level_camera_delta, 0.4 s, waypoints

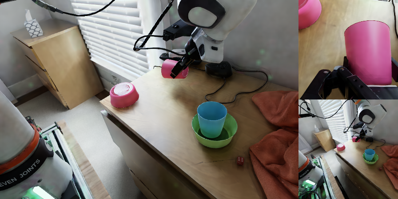R 48 378 627, -48 79 38, 62 1 78, 65. Camera 450, -10 62 78, 99 16 0

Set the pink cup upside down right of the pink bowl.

R478491424453503473460
